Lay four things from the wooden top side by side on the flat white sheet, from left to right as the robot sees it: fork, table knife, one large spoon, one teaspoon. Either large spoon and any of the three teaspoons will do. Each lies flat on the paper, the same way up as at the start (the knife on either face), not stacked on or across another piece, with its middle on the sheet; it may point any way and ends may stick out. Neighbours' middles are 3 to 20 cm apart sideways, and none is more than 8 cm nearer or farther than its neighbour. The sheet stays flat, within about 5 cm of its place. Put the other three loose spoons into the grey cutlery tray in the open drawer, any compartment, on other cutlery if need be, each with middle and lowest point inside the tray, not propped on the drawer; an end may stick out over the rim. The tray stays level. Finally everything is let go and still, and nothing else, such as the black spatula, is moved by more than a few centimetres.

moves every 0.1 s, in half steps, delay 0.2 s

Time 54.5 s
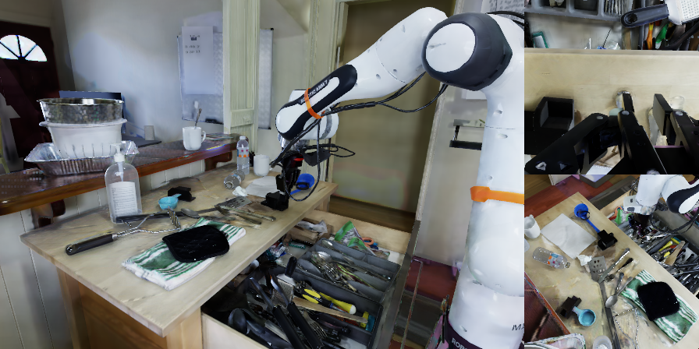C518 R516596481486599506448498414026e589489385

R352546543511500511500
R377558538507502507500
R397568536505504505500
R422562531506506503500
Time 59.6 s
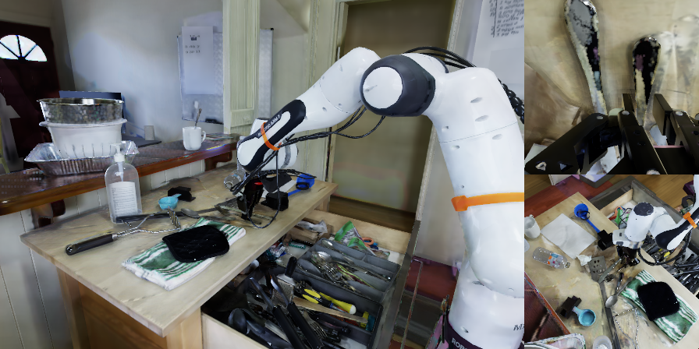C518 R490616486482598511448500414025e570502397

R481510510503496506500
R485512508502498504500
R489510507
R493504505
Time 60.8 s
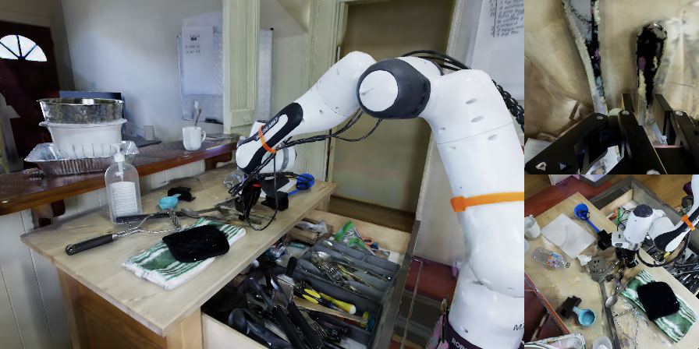C518 R487618487479597512450500414025e569504398

hold
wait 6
R502500498500500500475
R502498500500500500475
R502500498500500500478
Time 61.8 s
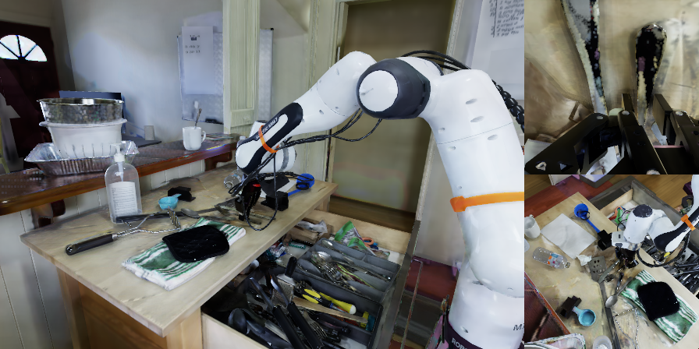C518 R487618487479597512450500414023e569504398

R502500498500500500486
R502500498500500500486
R502500498500500500486
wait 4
R502488498
R502476498
R502438498
R500400500
R502370500
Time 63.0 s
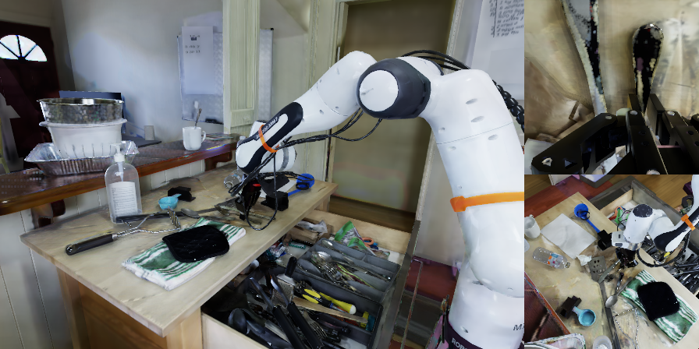C518 R487617487479597512450500414014e569503397

R506354503
R510392503
R510438503
R508478503
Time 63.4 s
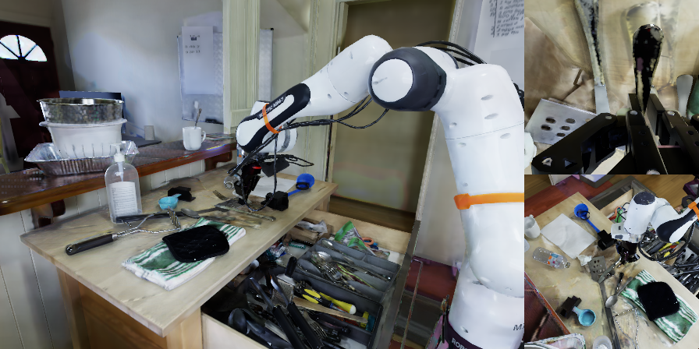C518 R486598487477597510451498413014e574499394

R505502505502504496490
R505506507502504496490
R505506507502504496490
R503504506
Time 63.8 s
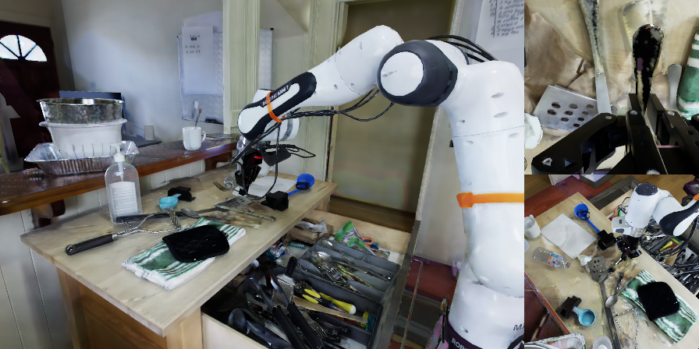C518 R487595486477597510451498413014e576497393

R502502504
hold
R496498502
R496498502
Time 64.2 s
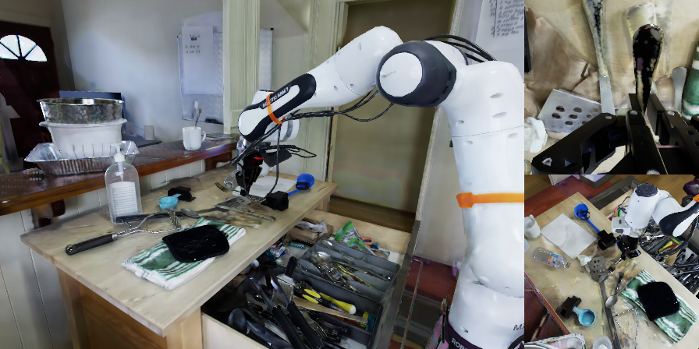C518 R488595487479597511450499414014e576497393

R496498502
R498498504
R498498504
R498500504
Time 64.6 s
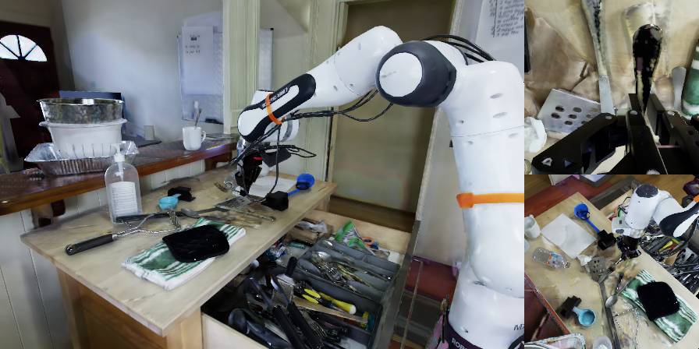C518 R488595487479597511450499414014e575497393

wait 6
R507500529502502500490
R515498556502504500490
R529498594500508500490
R538500619500510500490
R541502628498510500490
R539502628496508500490
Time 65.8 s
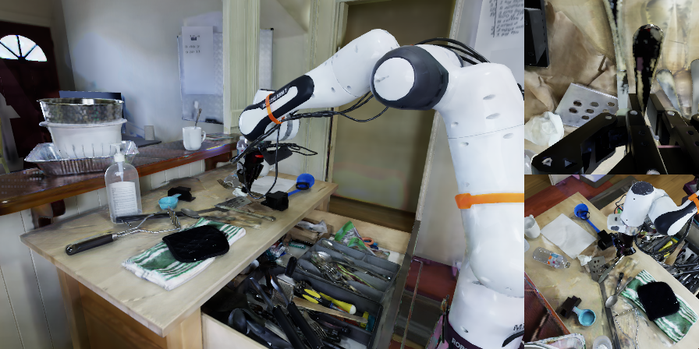C518 R490595495480597514446501416014e574499396

R532502621494506501490
R527502614494506501490
R521500609494504503490
R520500605494504503490
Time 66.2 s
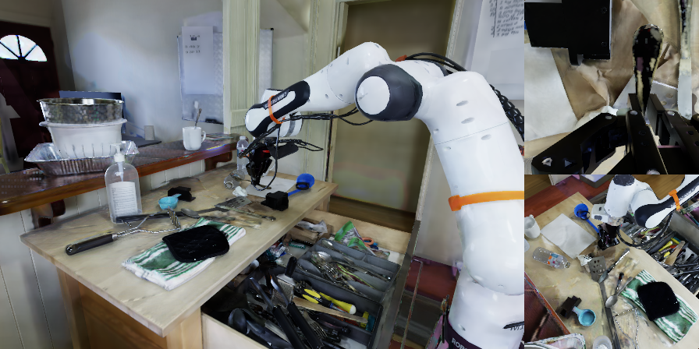C518 R498595515482597517440503420014e572506404

R518500599494504503490
R519500597494502503490
R516512588494502503490
R514522584496502503490
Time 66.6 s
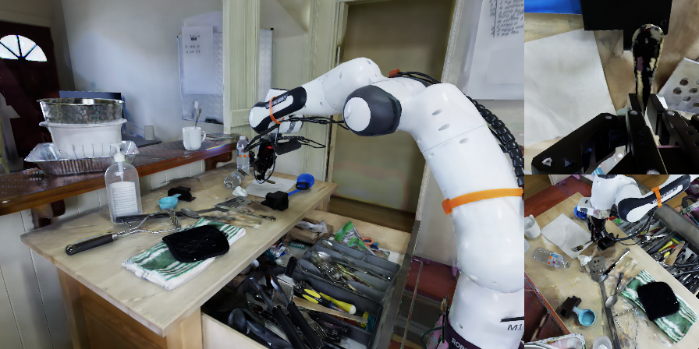C518 R503594532483597518435502424014e570516415

R508542565
R502556549496498503490
R499562528496496503490
R496560516494496503490
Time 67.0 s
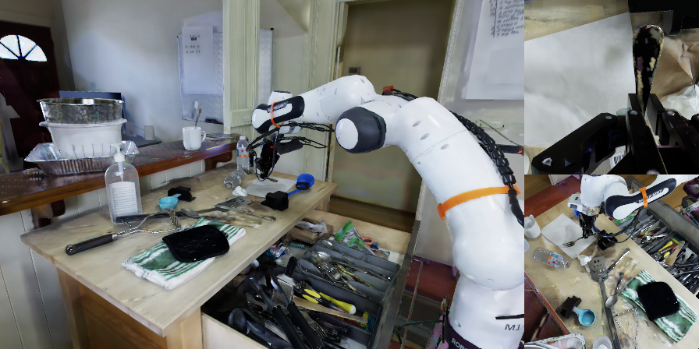C518 R505598541484597518433503426014e569525422

R495552509495494505490
R497544510497496506490
R499538510497496508490
R499534510499496508490
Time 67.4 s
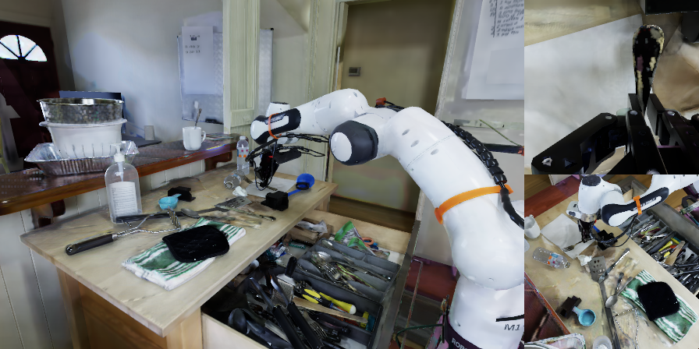C518 R505608543485598517433503426014e568532425

R499530508499496508490
R497526508499496508490
R498522504499496508490
R498518504499496508490
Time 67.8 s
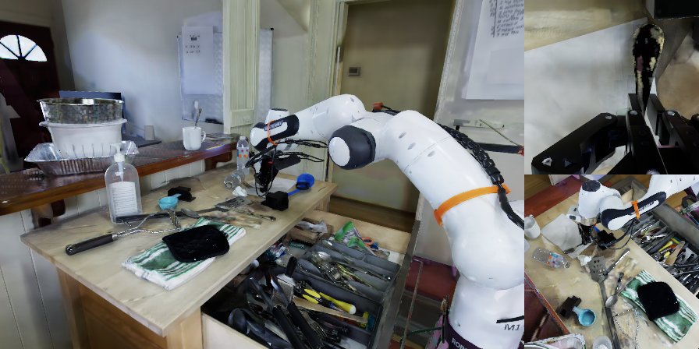C518 R505614544486598517433503426014e567535426

R498510502497494508490
R498504502497494508490
R498500502497496508490
R498500502497496508490
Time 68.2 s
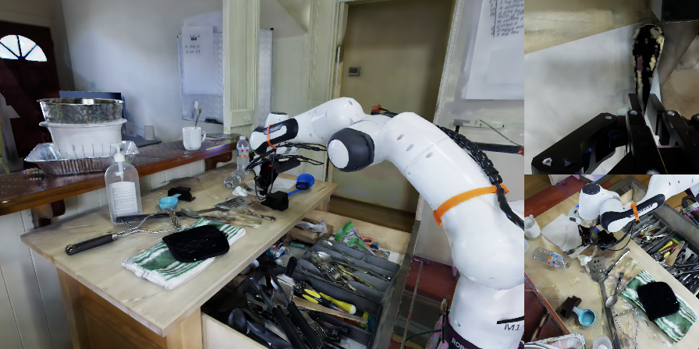C518 R505617544486598517433503426014e567536426

R498500502497496508514
R498500502497496508514
R500500502497496508514
R500500502499498506506
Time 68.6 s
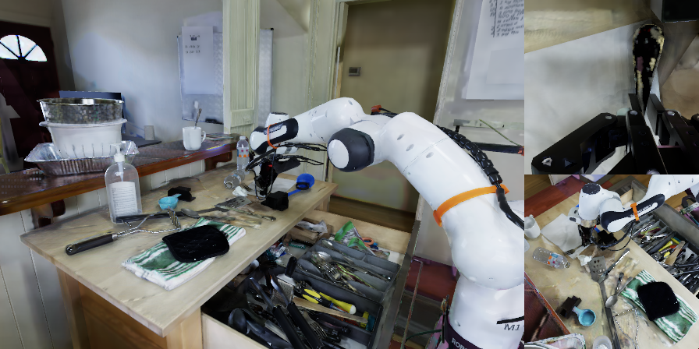C518 R505617544485597516434502425018e567536426

hold
hold
R497500496
R498500496
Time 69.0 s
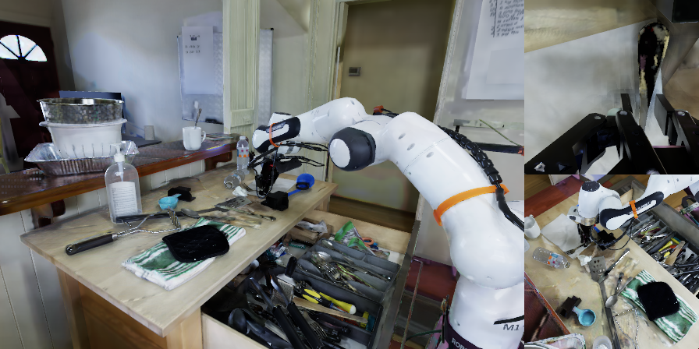C518 R505617545482597515434500424028e568536427

hold
R502500496
R502500496
R504478497
R504454497
R508416485
R515384472
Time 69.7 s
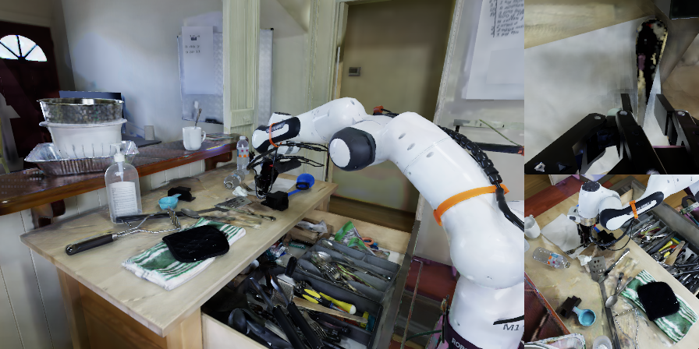C518 R505616545481597516435500424028e569536427

R520374438497496496500
R525378406493492493500
R520418367493484491500
R517458341491476489500
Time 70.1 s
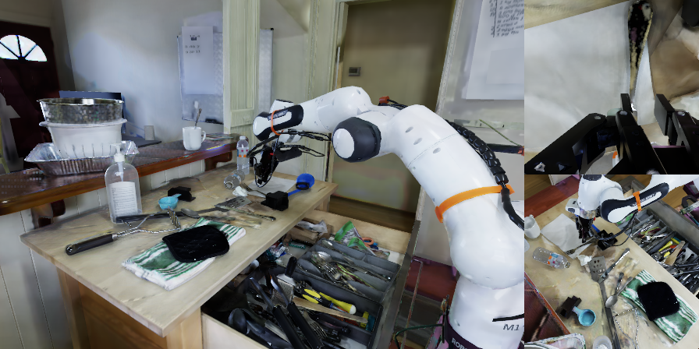C518 R503602544478596518435500424028e570529424

R515490325493472487500
R511506322495470489500
R511518326497468490500
R512524332499468492500
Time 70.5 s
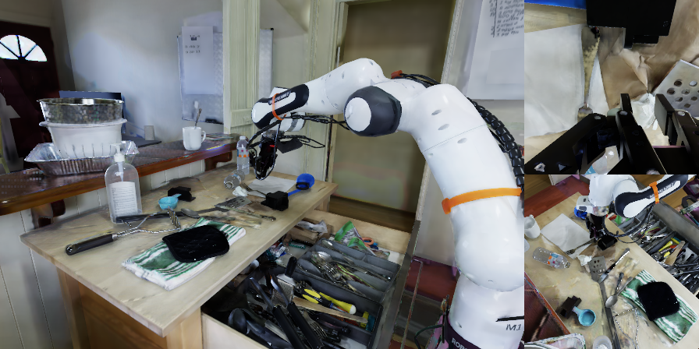C518 R501594525479597513444499417028e572513413

R515536355499474494500
R519548377501482494500
R521552410502490496500
R520554434502496496500
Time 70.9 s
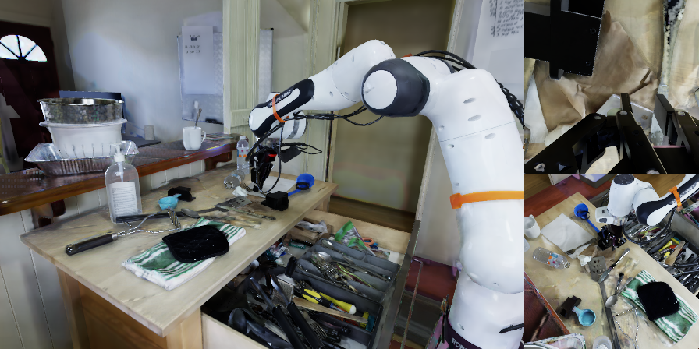C518 R499599503480598508457498410028e575503402

R519542458
R517528472
R514510486
R511496493
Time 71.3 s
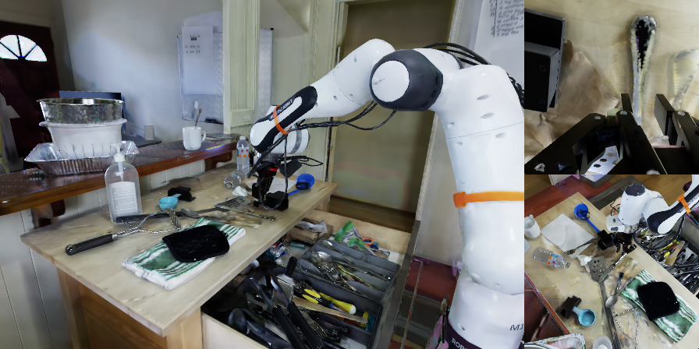C518 R500608493480598507460498409028e576500398

R509488495
R506486497
R506486497
R506488497
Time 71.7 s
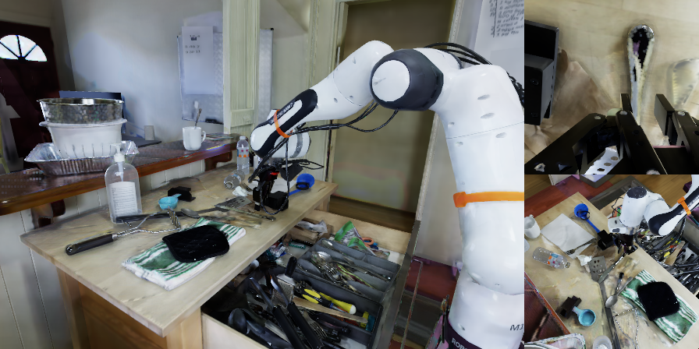C518 R501610492481598507460499409028e576500398

R506490499
R504492498
R502496498
hold
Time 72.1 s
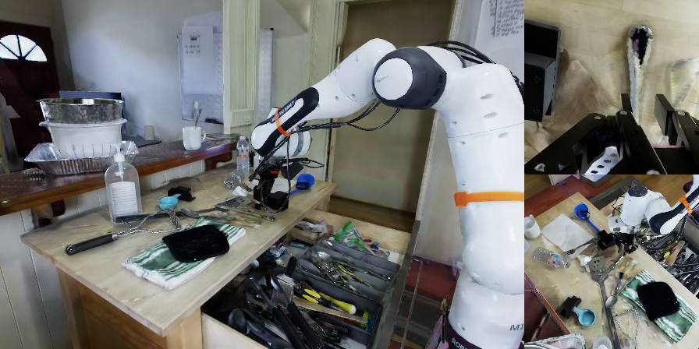C518 R501609492481598508460499408028e577499397

hold
hold
hold
hold
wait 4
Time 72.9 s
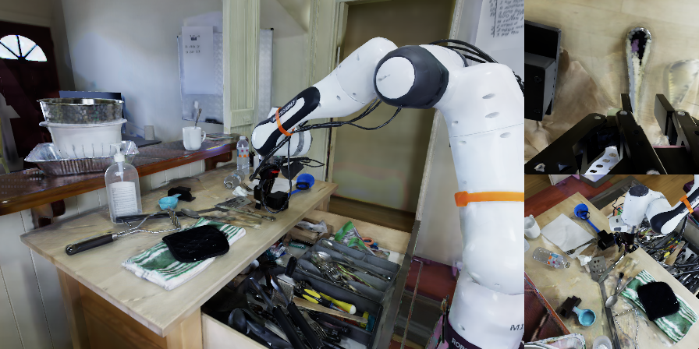C518 R501609492481598508460500408028e577498397

hold
hold
hold
hold
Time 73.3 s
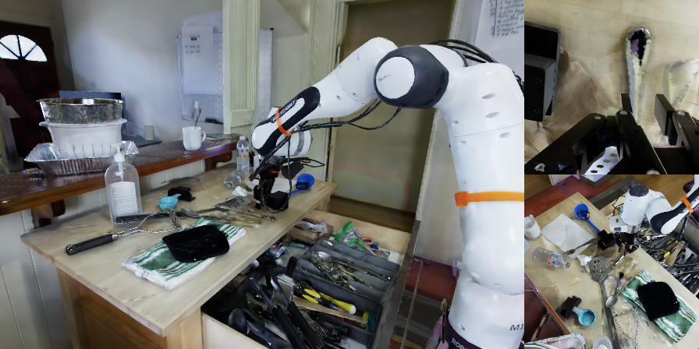C518 R501609491481598508460500408028e577499397

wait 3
R500516504
R500528504500498500500
R500530504
R500534504
R500532504
R500528504
R498526502
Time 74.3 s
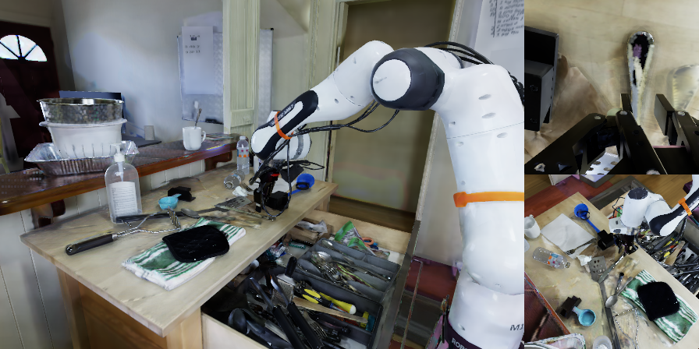C518 R502612492482598508460500409028e576500398

R498524500
R498524500
R496522500
R496518498
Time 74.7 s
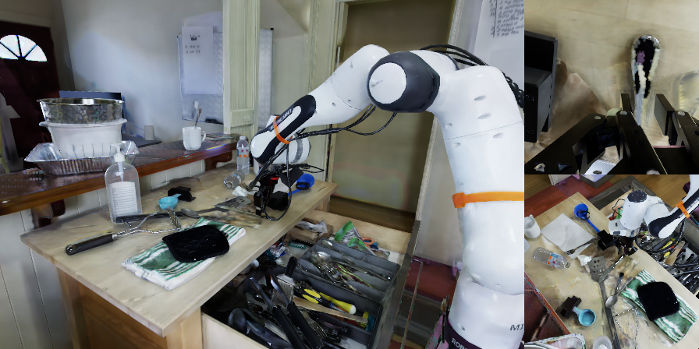C518 R502615492482598508459500409028e575501399

R496512498
R496508498
R494506497
R494504497
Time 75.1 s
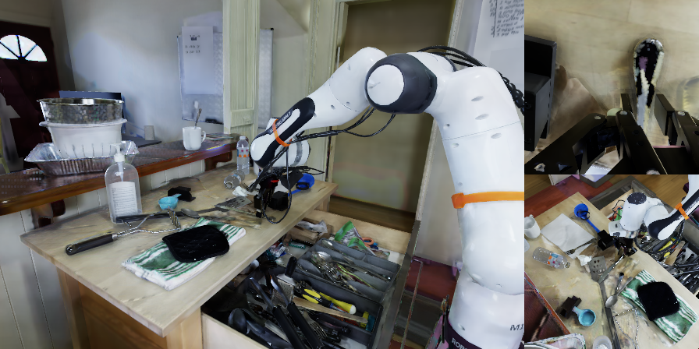C518 R502617492483598508459501409028e574501399

R494504497
R496504498
hold
hold
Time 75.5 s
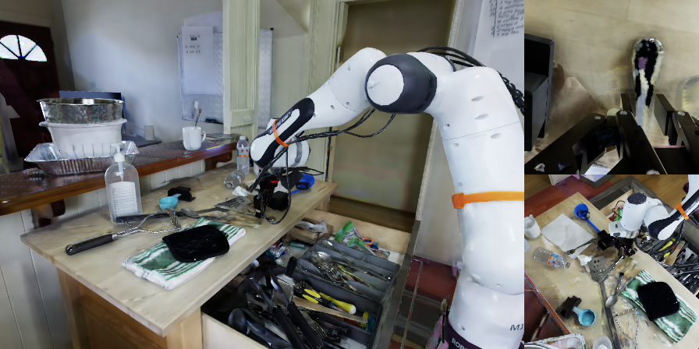C518 R502617492482598508460500408028e574501400

hold
R502500502500500500472
R502498500500500500472
R502498500500500500475
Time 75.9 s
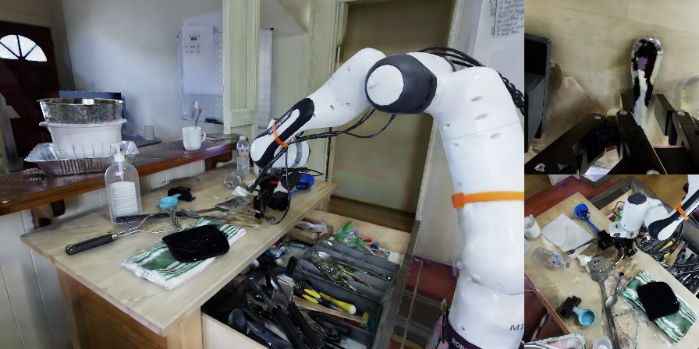C518 R501618492481598508461500408025e574501400

R500498500500500500483
R500498500500500500484
R500498500500500500484
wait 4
R500486500
R500474500
R500436500
R500400500
R504370497
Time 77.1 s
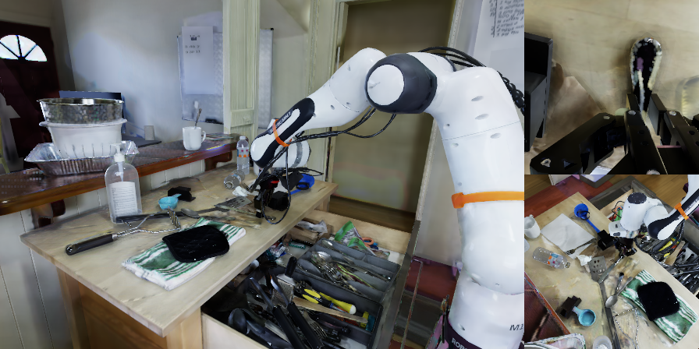C518 R501617492480598508461500408017e575501399

R509354493
R513392493
R517436494497504494490
R517476496497504494490
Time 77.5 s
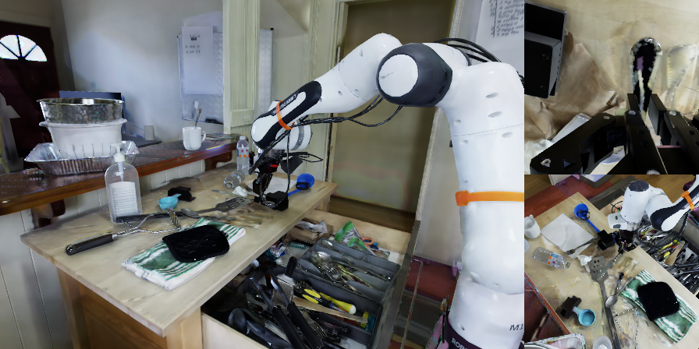C518 R499598493478597509463500407017e579497396

R514498498497504492490
R514502500497506492490
R512502499497506492490
R508500501499504494490
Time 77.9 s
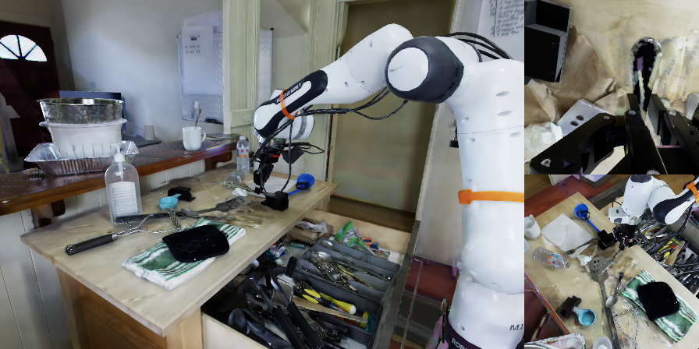C518 R500595492478597508463500407017e581495394

hold
R498496502
R494496501
R494498501
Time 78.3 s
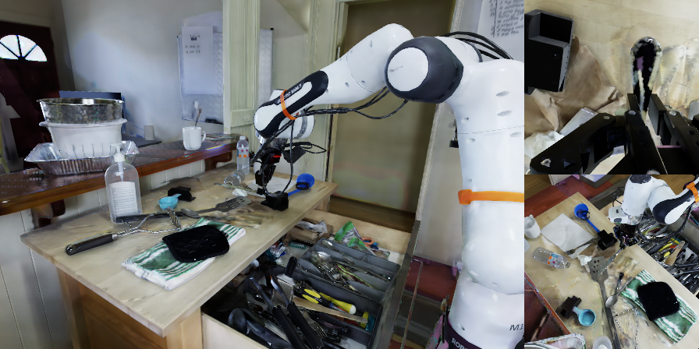C518 R502595492481598508461500408017e581495394

R496502502
hold
hold
hold
